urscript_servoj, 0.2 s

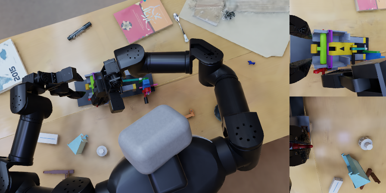R joints -63 -15 86 -83 18 -21 62, 335 146 103, -18 44 -88, 14 90 42, 7. L joints -31 49 -38 -102 -5 24 -81, 421 178 121, -9 -50 -86, -99 17 1, 46. Camera 96 24 1403, 15 -6 -99, -35 -94 0
servoj([-1.1054, -0.2633, 1.4937, -1.4436, 0.3225, -0.3610, 1.0743]) # right
rq_move(235) # right
servoj([-0.5458, 0.8581, -0.6614, -1.7715, -0.0883, 0.4120, -1.4122]) # left
rq_move(129) # left

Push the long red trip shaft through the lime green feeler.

rq_move(255) # right
servoj([-0.5466, 0.8581, -0.6614, -1.7715, -0.0877, 0.4124, -1.4123]) # left
rq_move(124) # left
